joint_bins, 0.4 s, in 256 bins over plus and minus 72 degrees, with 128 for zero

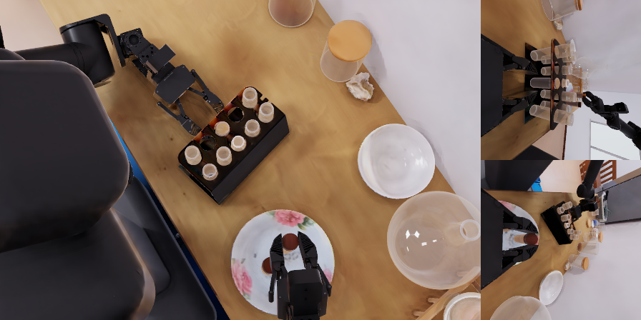R joints -29 -83 82 -120 -39 -7 9, 288 -168 133, 35 74 -57, 91 -42 0, 28. L joints 9 21 -8 -67 3 -33 -65, 291 112 21, 25 -93 -28, -97 -26 0, 42. Camera 162 -205 1203, 11 19 -97, 86 -51 0

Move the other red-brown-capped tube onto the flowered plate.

128 129 128 129 128 129 128 114 127 126 126 127 125 131 131 0
